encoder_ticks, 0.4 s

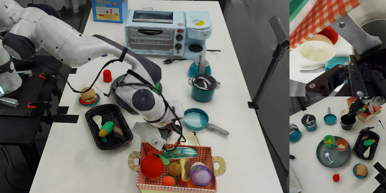R joints -37 66 18 -59 21 126 -91, 762 -259 80, 33 43 -84, -76 65 3, 8. Camera 666 -1040 975, -1 73 -68, 100 2 1
1630,2794,2248,1379,2290,3486,1011,8

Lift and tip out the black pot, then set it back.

1629,2829,2253,1432,2281,3466,973,0
